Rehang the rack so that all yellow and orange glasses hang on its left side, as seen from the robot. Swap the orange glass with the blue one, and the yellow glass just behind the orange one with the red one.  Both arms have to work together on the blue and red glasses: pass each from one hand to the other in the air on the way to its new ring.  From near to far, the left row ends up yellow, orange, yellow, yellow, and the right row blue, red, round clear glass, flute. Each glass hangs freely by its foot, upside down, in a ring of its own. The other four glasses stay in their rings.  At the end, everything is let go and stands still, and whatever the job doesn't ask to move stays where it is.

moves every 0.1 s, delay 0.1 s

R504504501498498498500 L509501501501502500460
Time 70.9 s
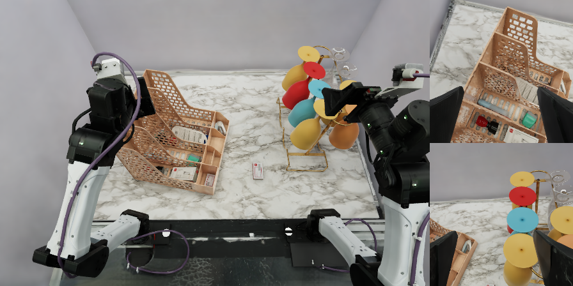C561 R578620355487504599598519512088 L441645367490538592598488516087

R509507503496497497500 L518502502503505499460
R515513505494494494500 L532503504505509498461
R514517506492490492500 L540502506508510497487
R508515505492486492500 L538495506510509496491
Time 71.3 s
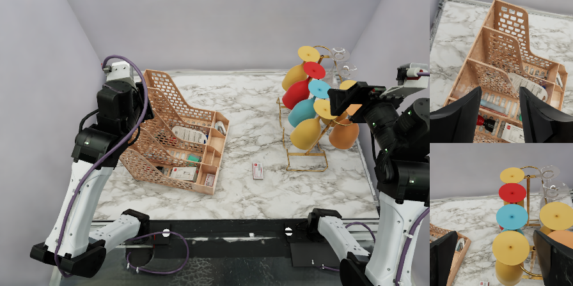C561 R584623356491508599598517507088 L448648367497539592599489508041

R505514504492483491500 L539491507512509495500
R504511502493482490500 L539488508513508494500
R507510500494482489500 L543489509514509494500
R501505497496485491500 L531488508512506494500
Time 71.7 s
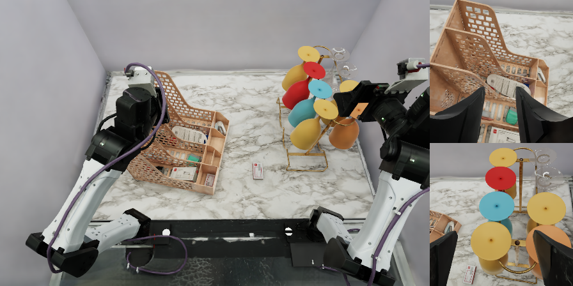C561 R591630360484521596598512513088 L461651368510534593599487494037

R502506498496485491500 L531488508512506494500
R504508498495485490500 L534487509512507494500
R510510499494485489500 L543491509512510494500
R507506498496489491500 L534492508510508495500
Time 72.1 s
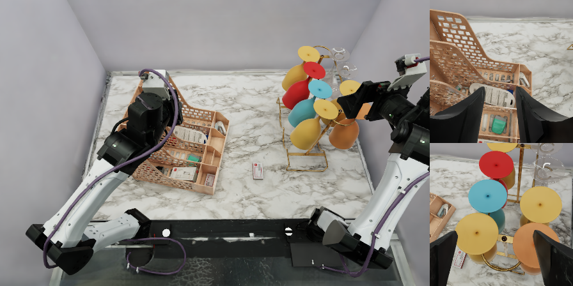C561 R595635362476531592597508522088 L472651369520527594597484484037

R506509498495488491500 L534492509510508496500
R507511497495487491500 L538491509511510496500
R513510499494487490500 L548491508512513495500
R509508499495489493500 L538493506509510496500
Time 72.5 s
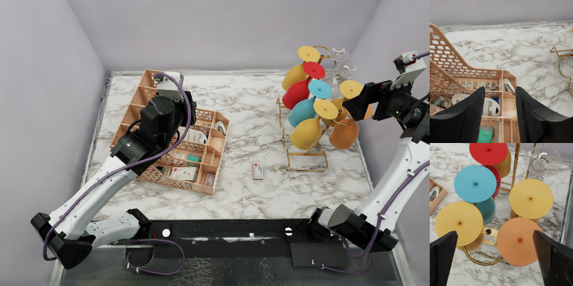C561 R601640363472540587595502530088 L482652370528521594595483475037

R506510498495489494500 L538493506510511496500
R504509496496489494500 L541490505511512495500
R507507497496489493500 L549491505512514495500
R504504498497491495500 L540492504509512496500
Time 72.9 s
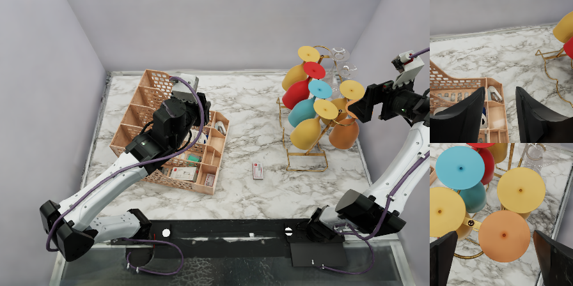C561 R606644365469549582593498537088 L493653372537515592592483465037

R501503498498492496500 L540492503510512496500
R499501496498494497500 L541490503511513495500
R500499496499494497500 L549491503512515494500
R501497497500496497500 L540493501510513496500
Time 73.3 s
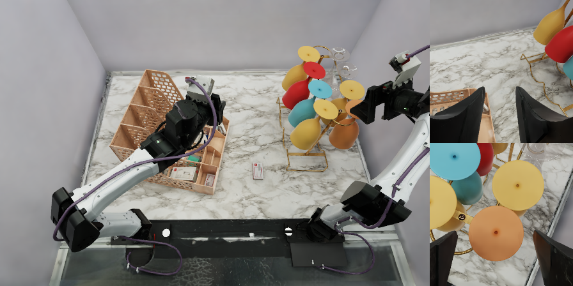C561 R608647365466553577590496543088 L504654374547509588588483455037

R500499497500497499500 L541493501510513496500
R498497496 L542490500511514495500
R498496496 L550488501512516494500
R498496496 L540489499510513495500
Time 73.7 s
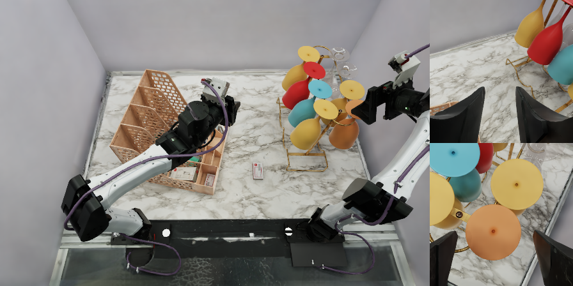C561 R608648365465554576589495545088 L516657375556504582582484445037

R498495497 L540485499511513494500
R497495498 L542478499512514493500
R497496499 L549476500514516491500
R497498500 L540477499512513493500
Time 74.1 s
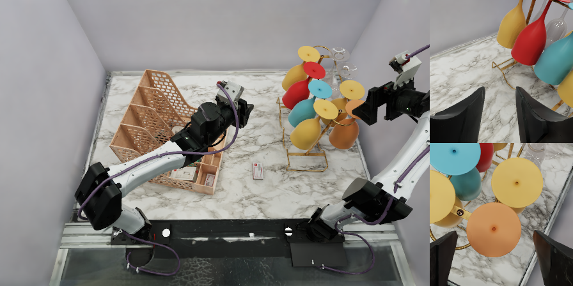C561 R608647364465555576589494545088 L527661376565500576575486436037

R498499500 L541477497512513493500
R498499501 L542474497513514492500
L550471498514516491500
L539476497512513492500
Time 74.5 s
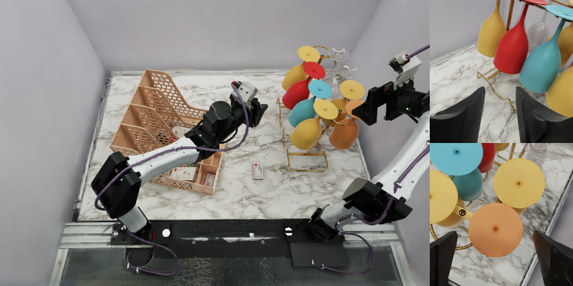C561 R608647364464554576589495545088 L539662378573495568567488427037

L539480496512514493500
L541478495512514493500
L547475497514516492500
L538478495512513493500
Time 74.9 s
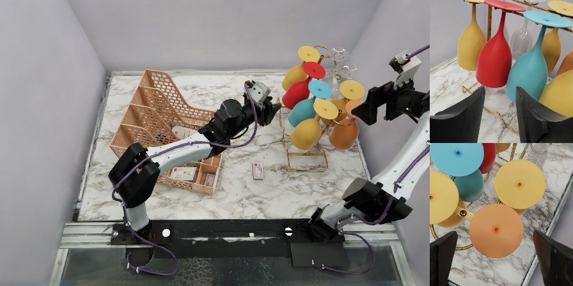C561 R607647364464554576589495546088 L551663379580489559558490419037

L533482493511512494500
L529480493510511494500
L529476494510511493500
L526479494510510494500
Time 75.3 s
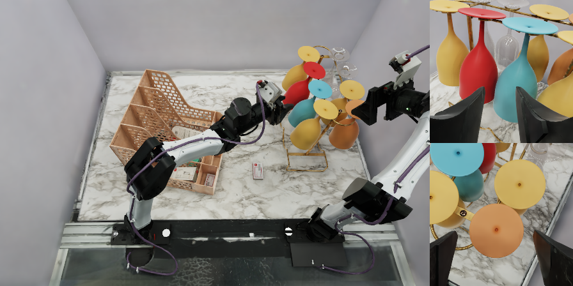C561 R607647364464554576589495546088 L560664380585485551550493414037

L522482493509509495500
L518483493508507495500
L516482493507506495500
L514482493507506495500
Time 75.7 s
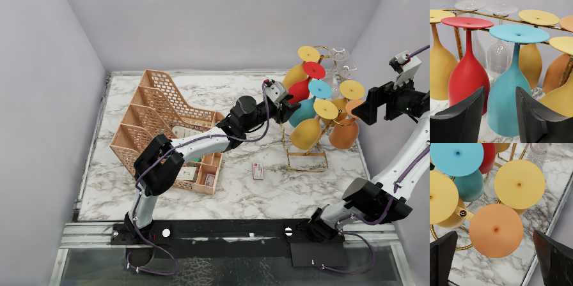C561 R608647364464554576589495546088 L566664380587482545545495411037

L514482494507506495500
L514483494507506496500
L513485495506505496500
L510485494506504496500
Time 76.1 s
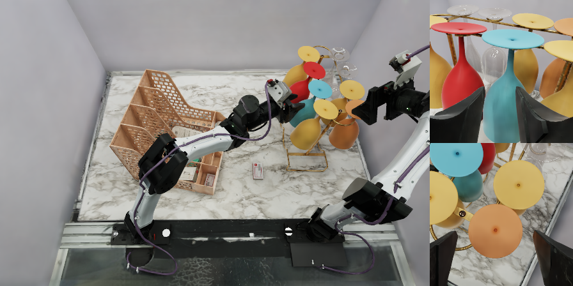C561 R608646364464554576589495546088 L569664380589480541542497409037

L507485494505503496500
L506484494505503496500
L505483494505503496500
L505483494505503496500
L505484494505502496500
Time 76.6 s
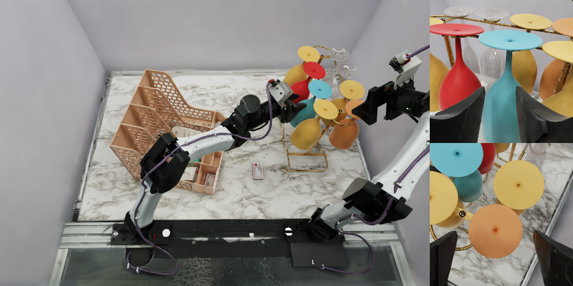C561 R608646364464554576589495546088 L570663380589479540540497409037

L504486495504502497500
L503491496503501498500
L501496499
hold
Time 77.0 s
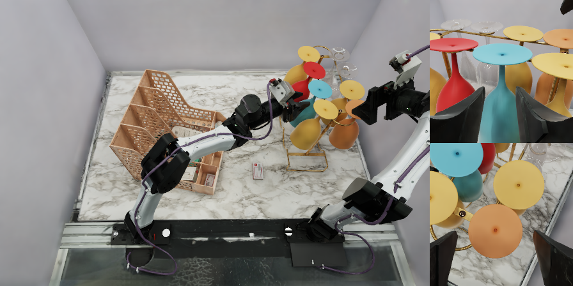C561 R608646364464554576589495546088 L571659378589474537538499408037

L500503501
L500503501
L499502501
hold
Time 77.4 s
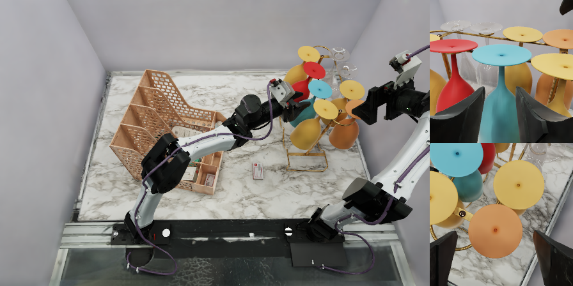C561 R608646364464554576589495546088 L571659378589474537538500408037

L499502501
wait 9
R499506501 L502503501501500500500
R498511502501500501500 L505505502502500499500
R497517504 L505505501
R497515504503500499500 L504504501
R496508505505500497500 L502500500
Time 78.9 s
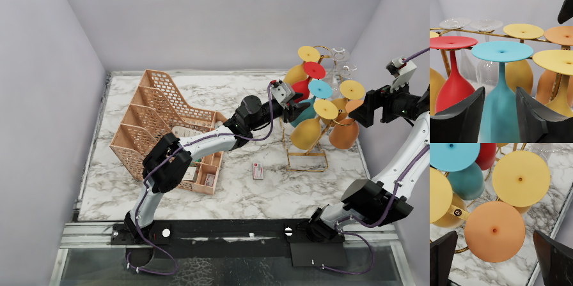C561 R608653365463555575589500545088 L572662379589475537538500408037

R496505506505500497500 L501494499
R497500505504500497500 L501494499
R499497504504500497500 L501495499
R500495502503500497500 L501495499
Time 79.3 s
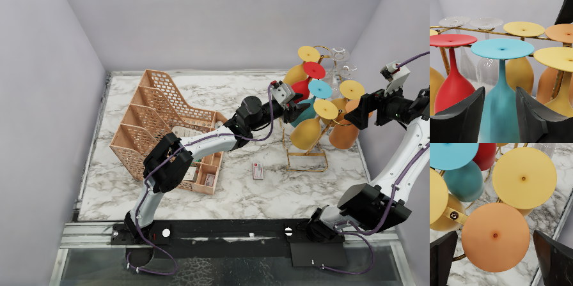C561 R607656366463553576589499545088 L572662379589474537538500408037

R499496501502499497500 L501497499
R498497499 L501498499
R498497499
R498497499
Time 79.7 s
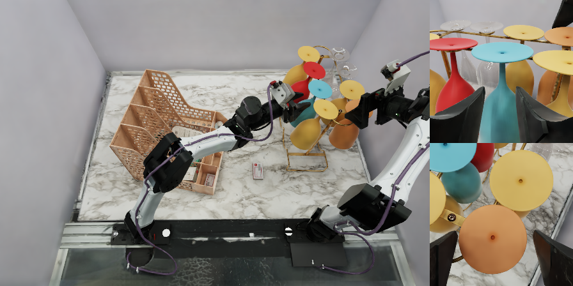C561 R607656367463553576589498545088 L572661379589473537539501408037

R498497499
R499497499 L503500500
L505501501
L504501502
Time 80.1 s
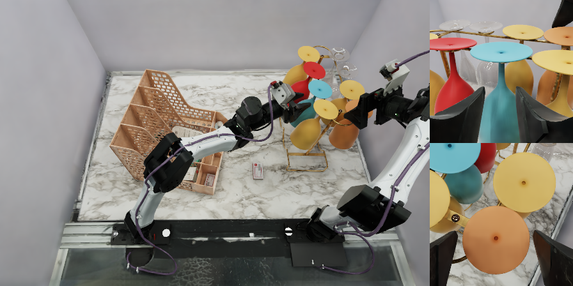C561 R606655366463553577589497545088 L572661379589473537538501408037

L502502501
hold
hold
hold
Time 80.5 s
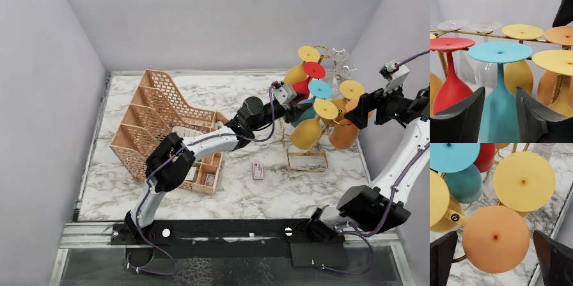C561 R607655366464553577589496545088 L573662379589473536538501408037

hold
L502499501
L504499502
L508499504
L510502505
L513506506
L513509506498500503500
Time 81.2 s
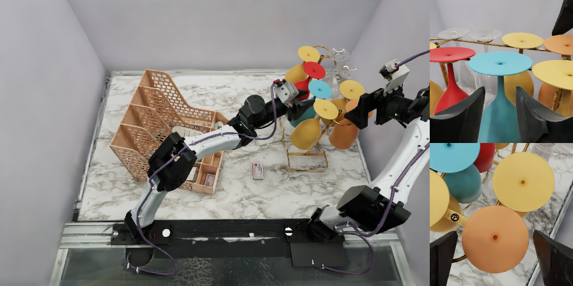C561 R607655366464553577589495545088 L575659380588470536538502407037

L510509505498500504500
L508510505498499504500
L508510505498499503500
L509509505498499503500
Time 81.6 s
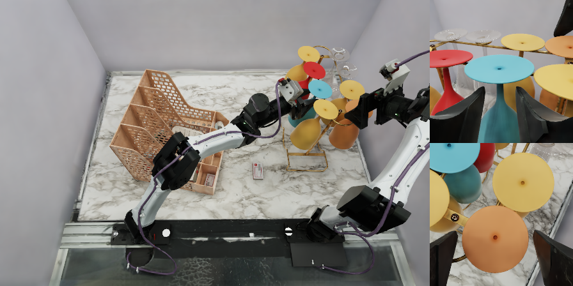C561 R607655366464553577589495545088 L578659381589470535538503407037

L510511505497499503500
L509512506497499503500
L507510506497499503500
L504509505497499503500
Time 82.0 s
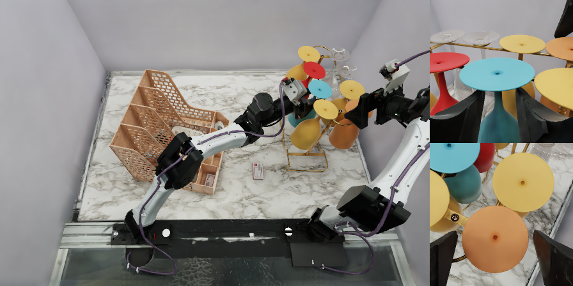C561 R607655366464553577589495545088 L581660382589470535537503407037

L502509504497499503500
L501508503498499502500
L501507503498499502500
L501507503
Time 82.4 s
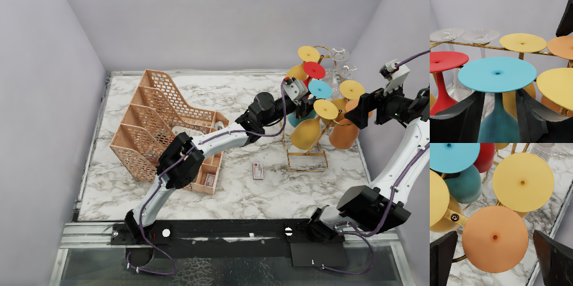C561 R607655366464553577589495545088 L582660382589471535537503407037

L500506503
L500505502
L500503501
hold
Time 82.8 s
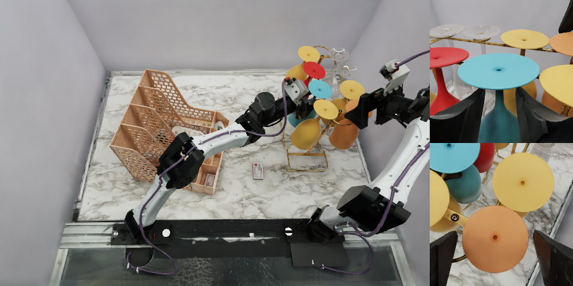C561 R607655366464553577589495545088 L582662383589473536538502407037

hold
hold
hold
R500501500500500500460 L500500500500500500464
R500500500500500500460 L500500500500500500464
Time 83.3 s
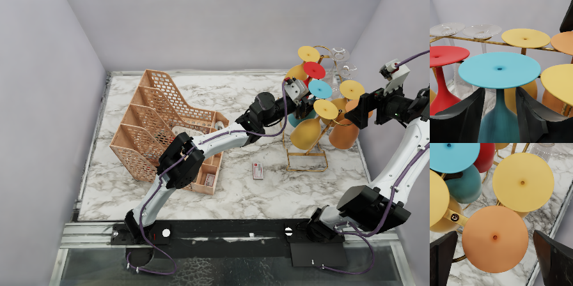C561 R607655366464553577589495545082 L582662383589473536538502408030

R500500500500500500460 L500500500500500500478
R500500500500501500460 L500499500500500500491
R500500500500501500460 L500500500500500500491
R500500500500500500460 L500500500500500500491
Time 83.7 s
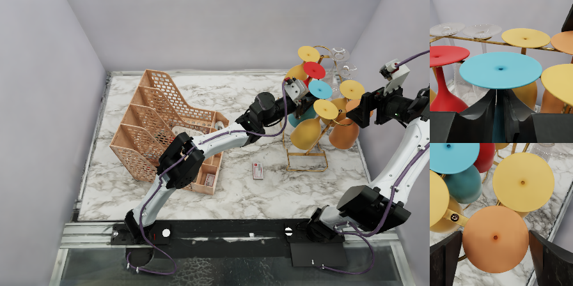C561 R607655367464553577589495545076 L582662383589473536538502408011

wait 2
R501495500 L499498499
R502491500 L498496498
R502488500 L497495497
R501491498 L497495497
R499494497 L495494498
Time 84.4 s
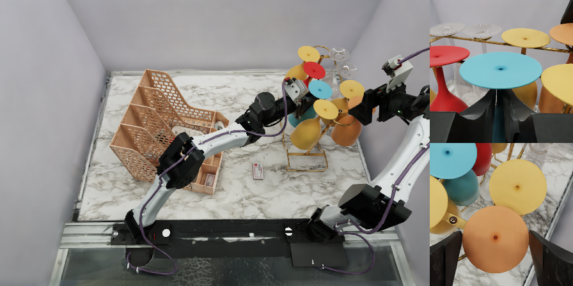C561 R608652368464552578589493545076 L582662383589473536538502408011

R499495496 L494493497
R500494497 L493493497
R500493497 L491492497
R500495497 L491491498
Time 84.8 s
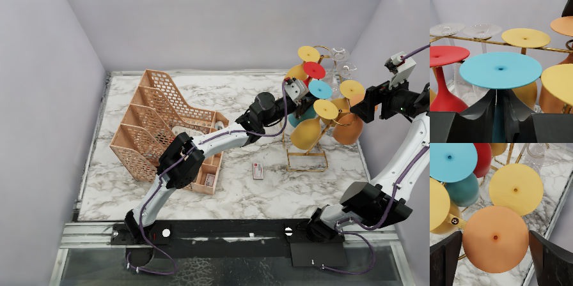C561 R608649368464552578589493545076 L582662383589473536538502408011

R499498496 L491492497
R499501496 L491492497
R499502496 L491492498
R500501497 L492492498
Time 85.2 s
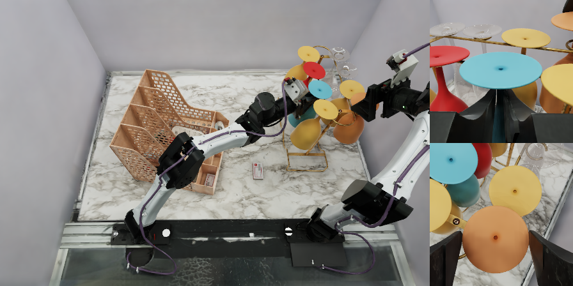C561 R608648368464552577589494545076 L582662383589473536538502408011

R500501497 L492492498
R500501498 L493492497
L495492497
L497493498
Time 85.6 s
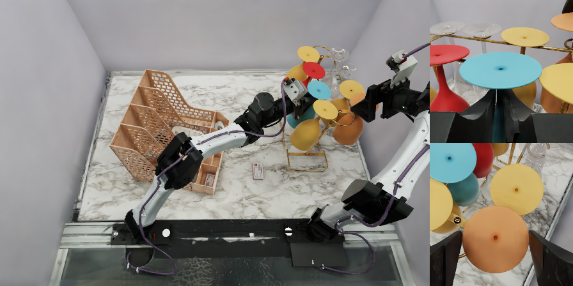C561 R607648367464553577589495546076 L581662382590474537538502408011

L498493499
L499494500
L499494499
L499494499
L499494499
L499494499
L500495499
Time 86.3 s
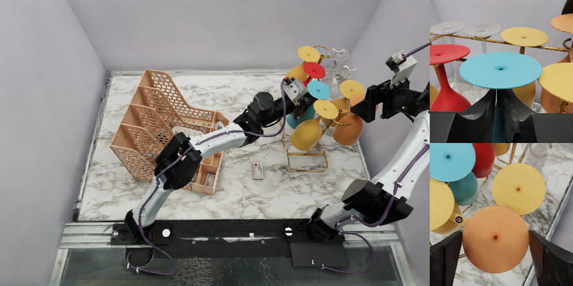C561 R607649367463553576589495546076 L580661382590475537538501408011

L500496500
L500497500
L500497500
L500497500
L500497500
L500497500
L500497500
L500497500
L500497500
L500497500
R504500500 L496496502
R509501499 L493496504
R512505499 L490494504
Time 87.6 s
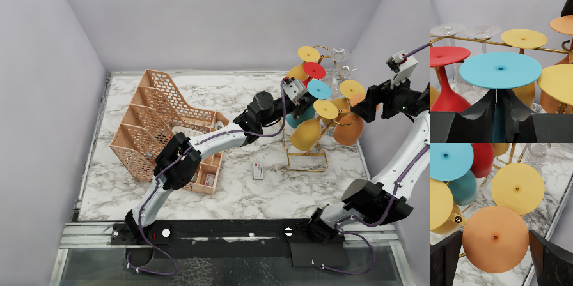C561 R608648367464553577589495545076 L580661382590474536538502407011

R510510498 L487492504
R508511498 L486493504
R507512498 L486495502
R509508498498499503490 L484499502
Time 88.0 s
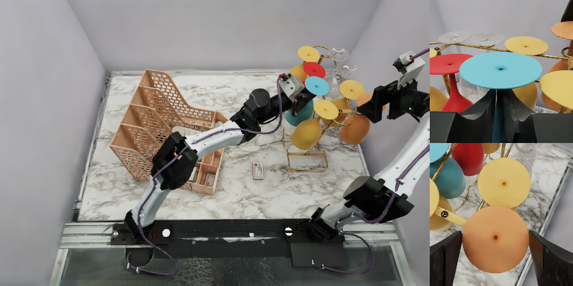C561 R613649367466552578589492544076 L577657382589473536538503408011

R511503499497499503490 L480499502
R516496499498499503490 L472499503
R520489499 L467499503
R515491496499500502490 L460500503
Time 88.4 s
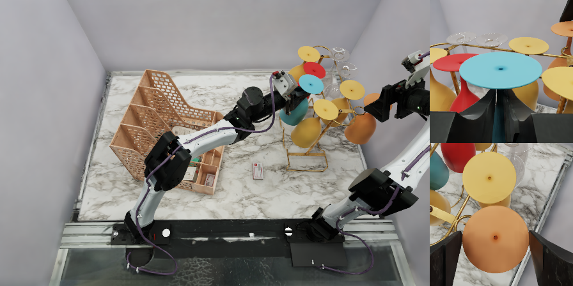C561 R619648368466552578590493543076 L571655382589473536538503408011

R507497495498502503490 L456500502498501500491
R497502494497501504490 L465502501
R497501495498506504490 L466503497498506499491
R500500495498510503490 L465506494498510498491
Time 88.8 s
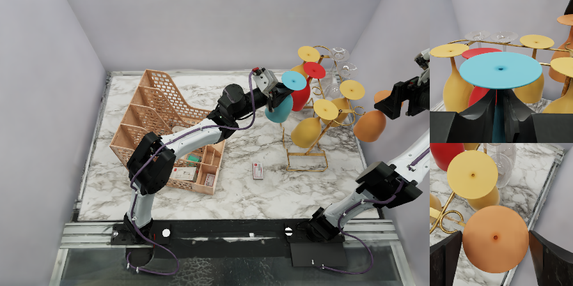C561 R624646368468552579591492542076 L558651383589472536539503408011

R503500496498513503490 L465512491497512499491
R506498496499516501490 L462511490496514498491
R510497497499519500490 L461507487497516497491
R513499498498521499490 L459505482497518497491
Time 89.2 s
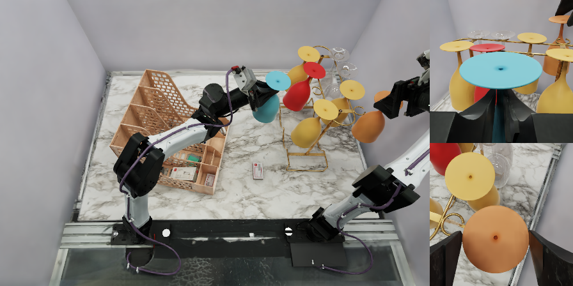C561 R624646368473551582594496533076 L546651382591470528530502405011

R513499499498517499490 L470506485497515498491
R515500499499519499490 L470506485497516498491
R516501499499521500490 L469508484496517498491
R515502498498521500490 L469512485495517499491
